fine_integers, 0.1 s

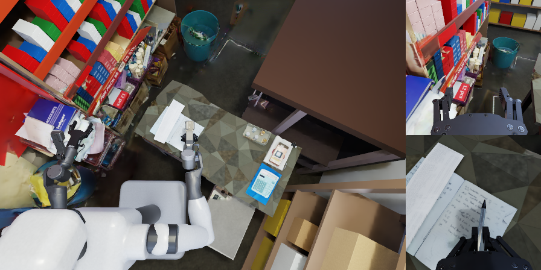R 447 -289 63, 67 2 -74, 0 -100 -2, 8. L 470 229 192, 96 -14 -26, -14 -99 1, 72. Camera 143 -358 1225, 24 0 -97, -1 -100 0
44718,-28934,6336,-29159,25,-11215,788,46956,22926,19228,24149,-1630,18507,7240

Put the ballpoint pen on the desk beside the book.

43503,-32810,6837,-29103,-1096,-11079,0,46956,22926,19228,24149,-1630,18507,7240
